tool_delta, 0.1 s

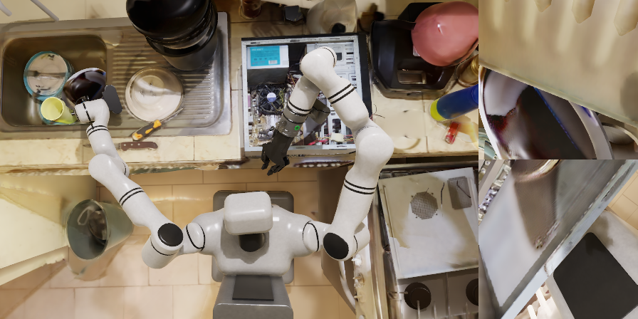R 45 851 37, -32 66 -68, 62 -39 -68, 20. L -651 1141 296, -49 83 26, 20 40 -90, 3. Camera 1083, -4 100 7, 100 4 0

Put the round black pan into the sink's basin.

R500500500500500500501 L497500500500499500497
